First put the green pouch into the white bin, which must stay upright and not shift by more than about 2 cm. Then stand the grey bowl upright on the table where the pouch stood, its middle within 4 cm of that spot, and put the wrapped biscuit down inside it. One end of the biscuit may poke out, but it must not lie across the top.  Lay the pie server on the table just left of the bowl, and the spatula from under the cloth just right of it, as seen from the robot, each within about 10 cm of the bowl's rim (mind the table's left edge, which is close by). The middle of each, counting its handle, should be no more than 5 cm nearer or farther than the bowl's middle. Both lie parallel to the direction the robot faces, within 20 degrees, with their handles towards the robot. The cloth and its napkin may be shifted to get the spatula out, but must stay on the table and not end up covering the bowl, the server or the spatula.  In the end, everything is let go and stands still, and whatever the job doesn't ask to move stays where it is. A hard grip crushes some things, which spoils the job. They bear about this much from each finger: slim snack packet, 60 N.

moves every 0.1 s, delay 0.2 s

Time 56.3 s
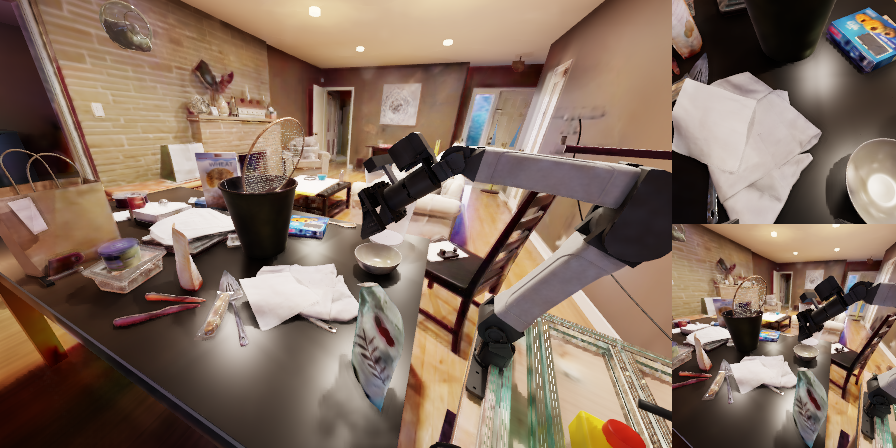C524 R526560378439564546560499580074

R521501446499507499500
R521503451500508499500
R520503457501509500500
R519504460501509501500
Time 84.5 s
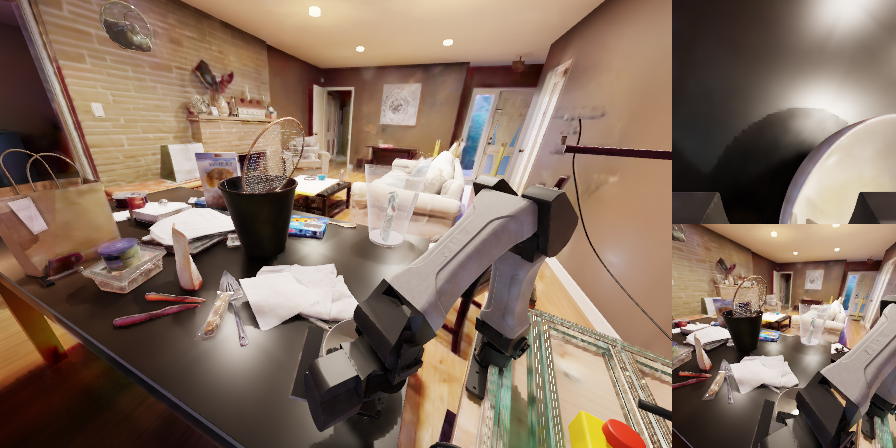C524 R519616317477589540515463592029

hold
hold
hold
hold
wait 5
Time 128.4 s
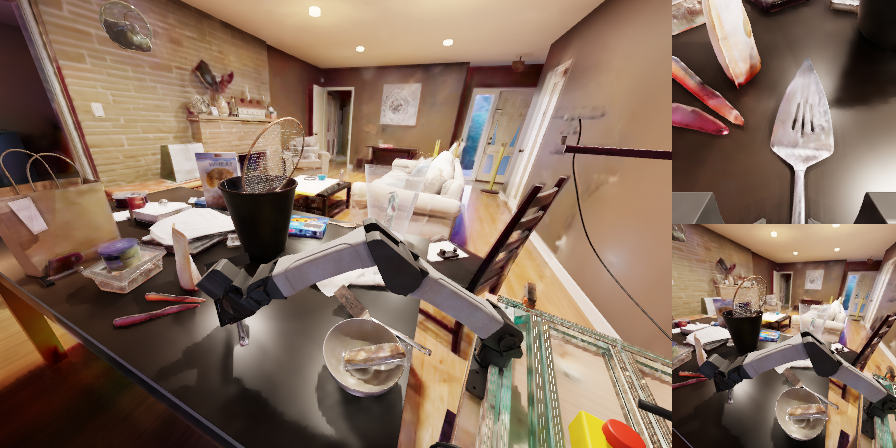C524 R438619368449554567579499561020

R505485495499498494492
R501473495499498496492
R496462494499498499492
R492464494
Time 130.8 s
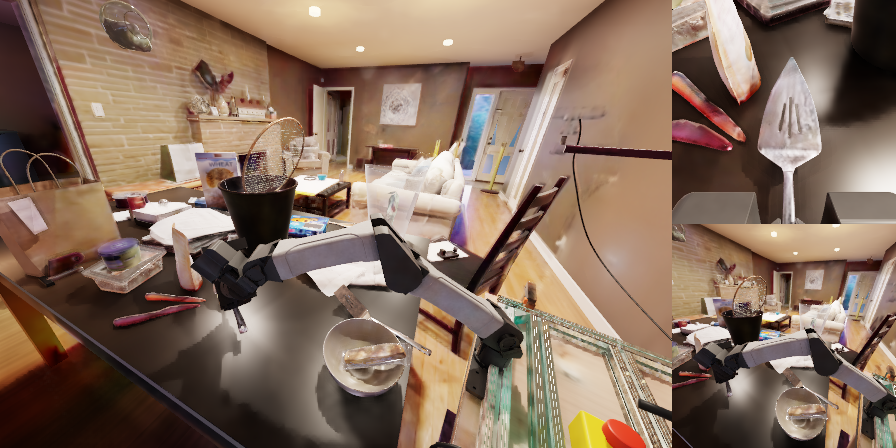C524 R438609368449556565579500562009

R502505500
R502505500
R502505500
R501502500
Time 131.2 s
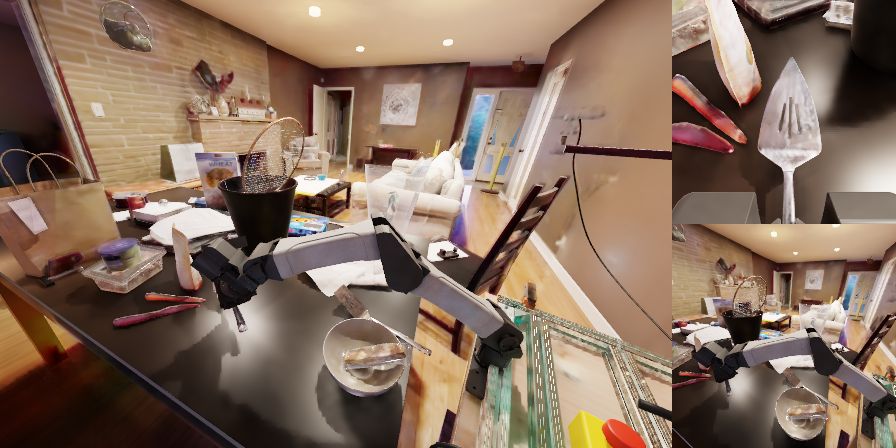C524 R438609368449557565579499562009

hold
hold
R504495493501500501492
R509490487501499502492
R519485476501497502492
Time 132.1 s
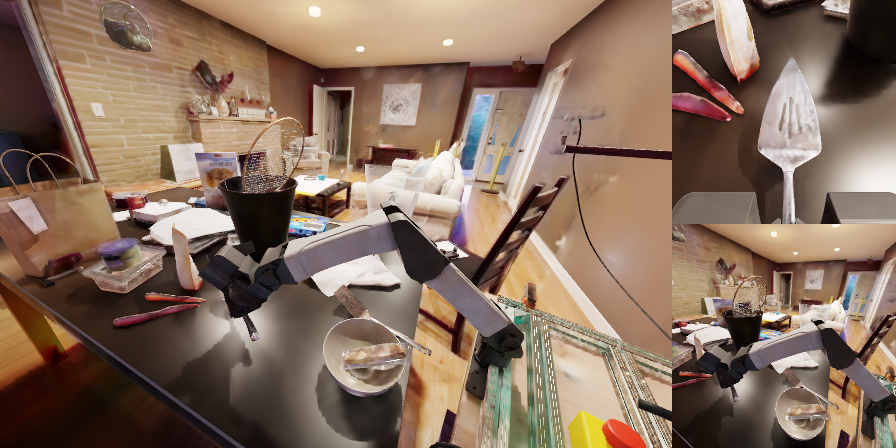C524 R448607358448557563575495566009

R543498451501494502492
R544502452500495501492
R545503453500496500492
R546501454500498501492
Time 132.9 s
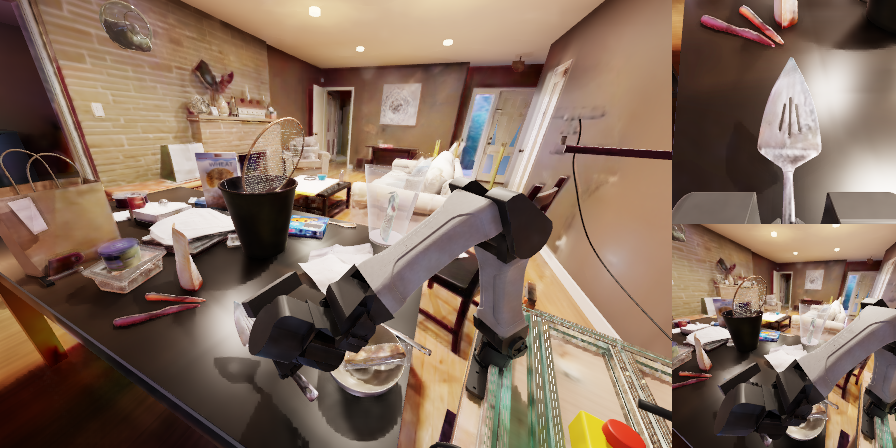C524 R478604325438557554562493578009

R544504456500498500492
R534513468501499500492
R526522481501500499492
R516528496502502498492
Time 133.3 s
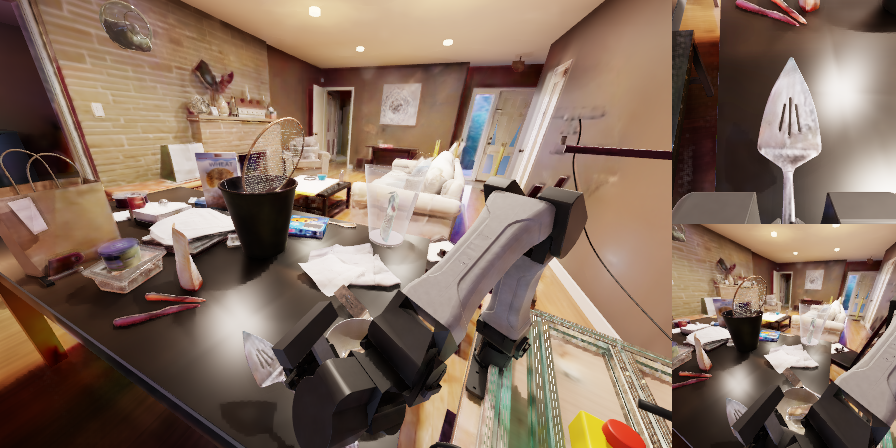C524 R493604305432556548555495584009

R509529505502504498492
R502527505502504499492
R499527504502503499492
R500530505503503498492
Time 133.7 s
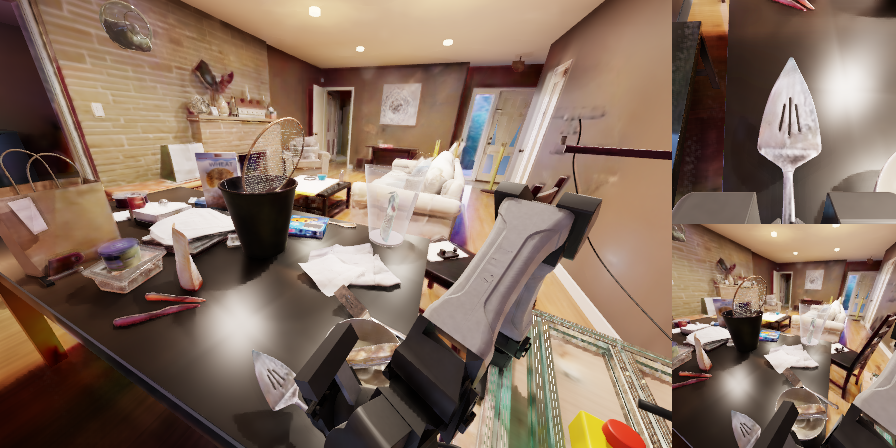C524 R498608303433556548554495584009

R503531507503502497492
R503526506503502497520
R502521506503502497520
R500516504503502498518
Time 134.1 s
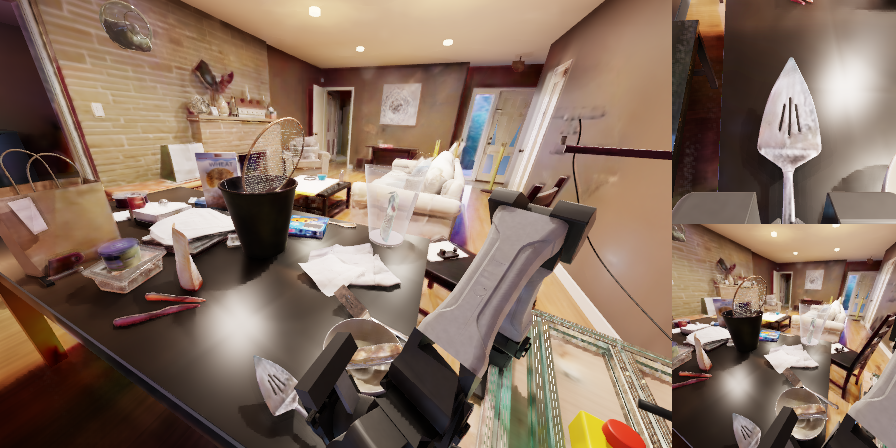C524 R498613304433556548555494583010

R501516504502502497500
R502517504502502496500
R503518504502502496500
R503515503502501496500
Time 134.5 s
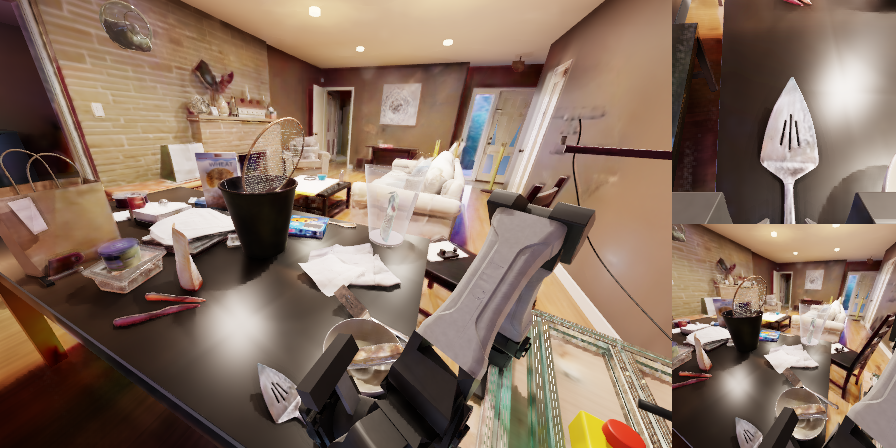C524 R498613304433555549556495583027

R501508502
hold
hold
hold
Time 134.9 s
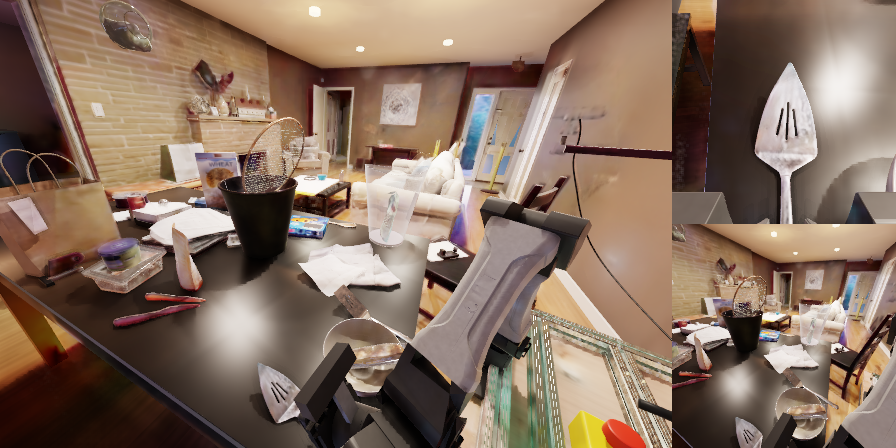C524 R498617304434556550556492582027

hold
hold
hold
R505488503502500497500
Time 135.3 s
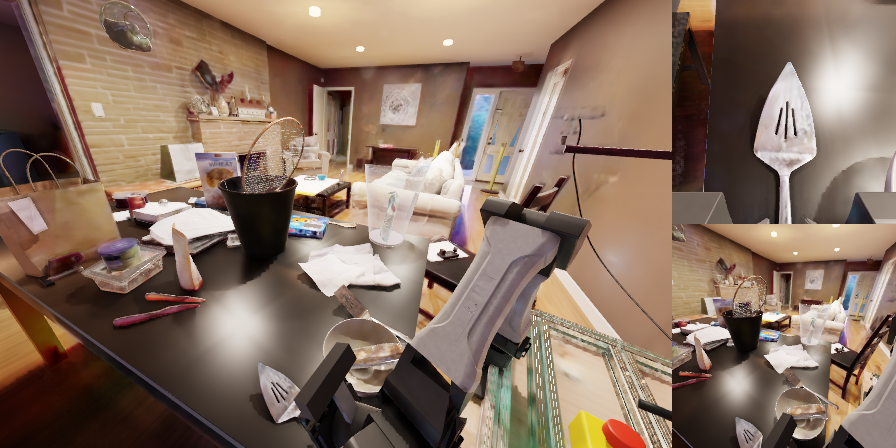C524 R499617304435556551556491582027

R511476507503500494500
R512460505501500493500
R511447502498500494500
R511442500492501493509
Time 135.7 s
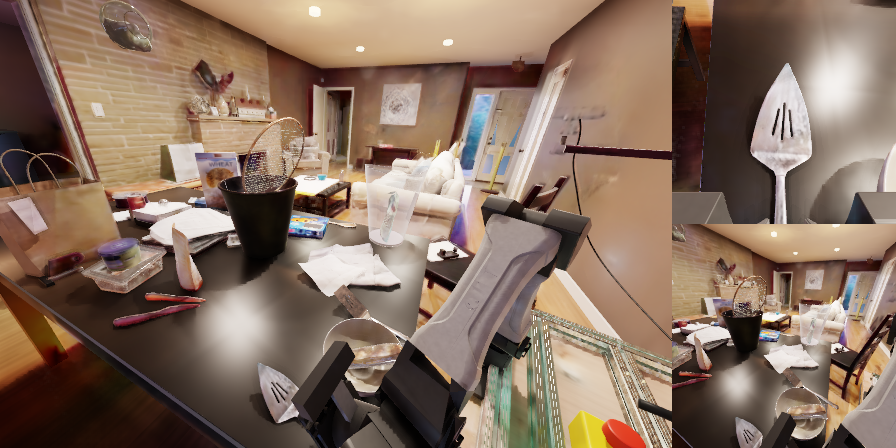C524 R500614306438558553556485582027

R514446501489501491509
R519455504486502486515
R523462506485502483508
R521463505484503484515
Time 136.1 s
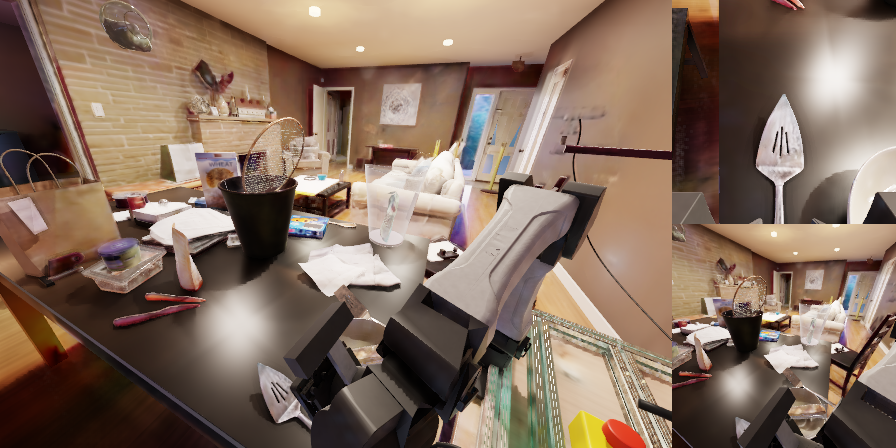C524 R500596304441565548556490582040

R519462503484503486508
R514465501486502490511
R511470501488502493500
R511483500492500495500
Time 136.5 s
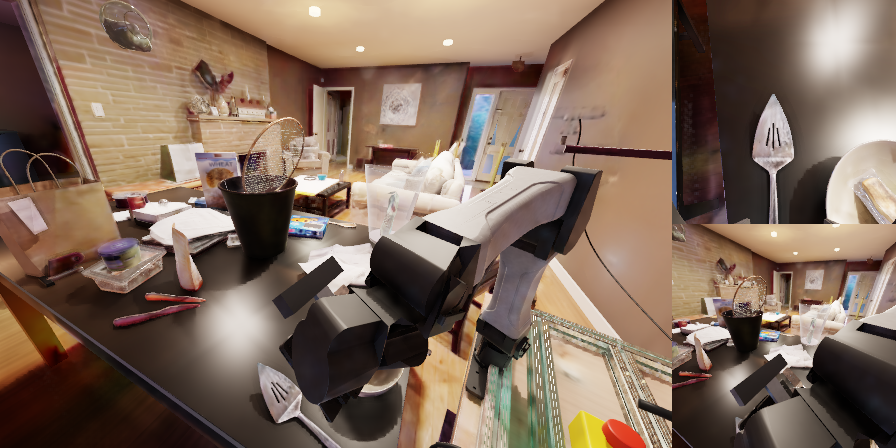C524 R501585306452578540559496580057

R511492500495500496500
R510497499497499497500
R507496499
R504495499
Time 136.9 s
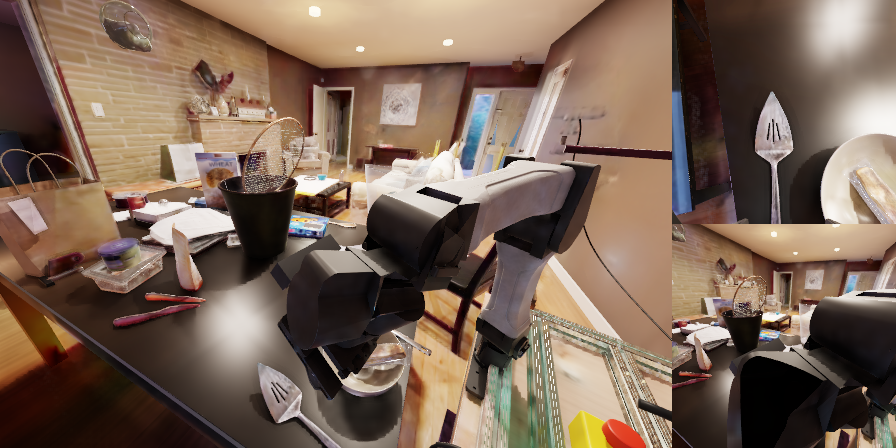C524 R503581306456582537560497580059

R503495499
R502495499
R502495500
R502495501
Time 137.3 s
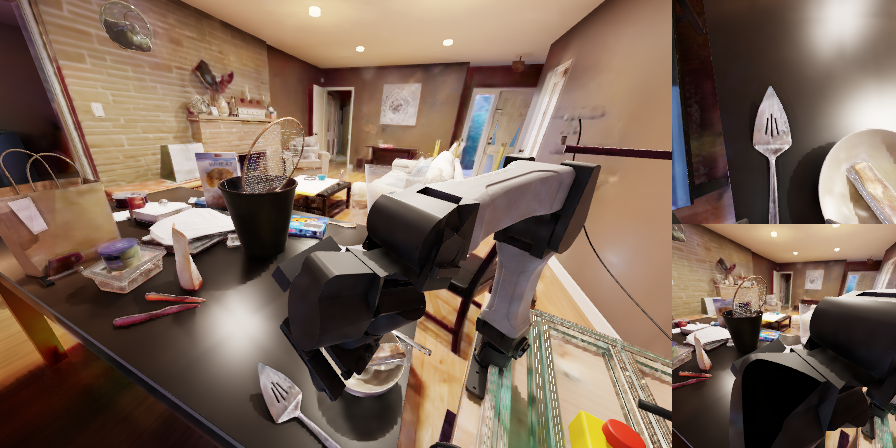C524 R503582305456583536560497580059

R501498501
hold
R500503501
R500503501
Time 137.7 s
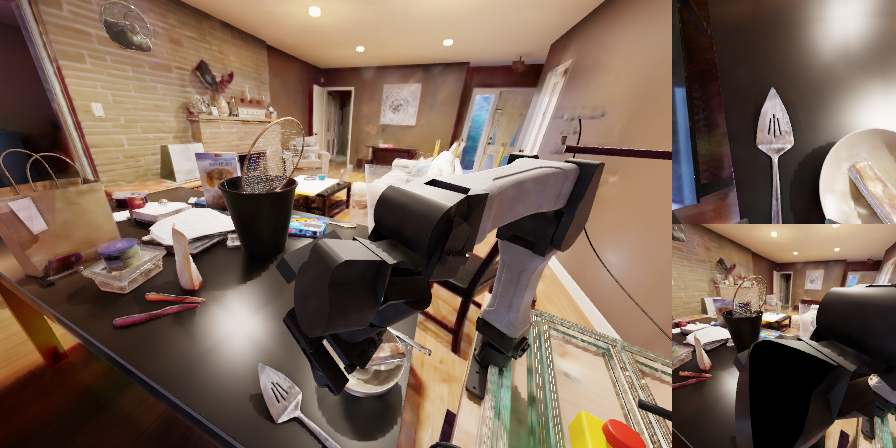C524 R504580305455582534560499580059

R500503501
R500503500
R501503500
R500503500
R500503500
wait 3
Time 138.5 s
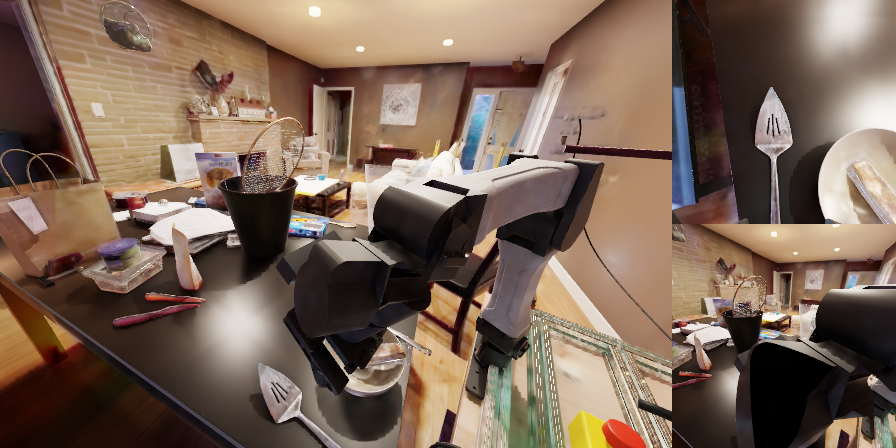C524 R504580306455582535560499580059

hold
hold
hold
hold
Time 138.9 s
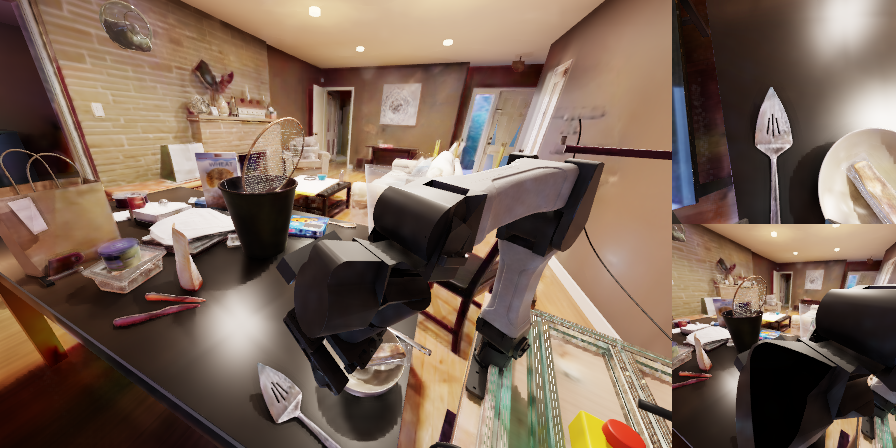C524 R504580306455582535560499580059

hold
hold
hold
hold
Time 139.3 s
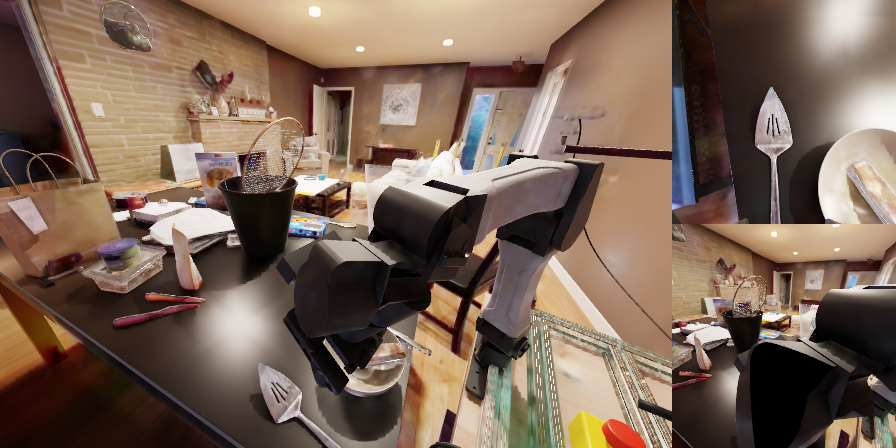C524 R504580306455582535560499580059

hold
hold
hold
hold
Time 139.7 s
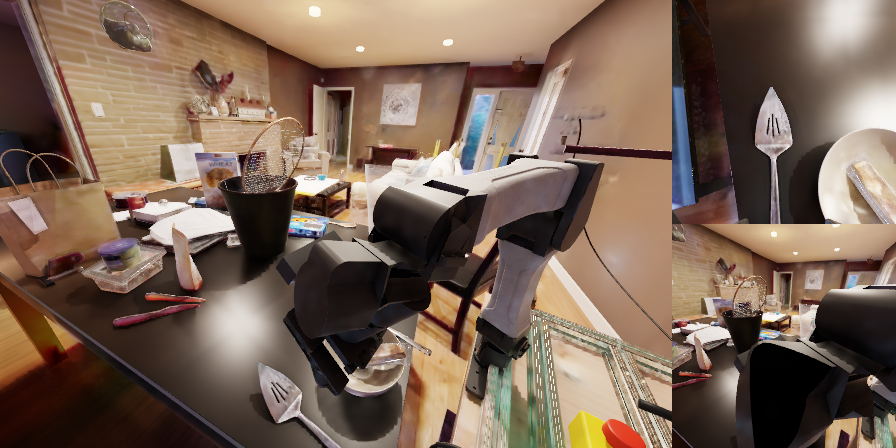C524 R504580306455583535560499580059

done
